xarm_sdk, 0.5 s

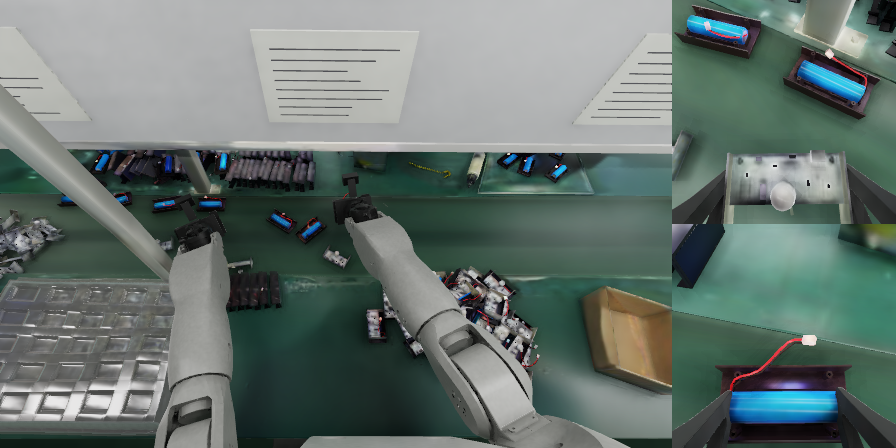R 713 16 29, 68 14 -72, 20 -98 0, 62. L 626 441 43, 62 36 -70, 50 -87 -1, 70. Base. Head 0 60. Camera 163 62 878, 49 -1 -87, 0 -100 1
right.set_servo_cartesian([712.6, 15.7, 29.5, -179.8, -44.2, 11.7])
right.set_gripper_position(583)
left.set_servo_cartesian([625.5, 440.6, 42.7, -179.6, -45.5, 29.6])
left.set_gripper_position(664)
base.move(0.0, 0.0, 0.0)
head.move(0.0, 60.3)

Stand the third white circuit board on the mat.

right.set_servo_cartesian([640.4, 45.7, 65.2, -179.9, -44.4, 24.8])
right.set_gripper_position(203)
left.set_servo_cartesian([570.1, 372.5, 104.8, -180.6, -45.8, 27.9])
left.set_gripper_position(275)
base.move(0.1, 0.0, 0.0)
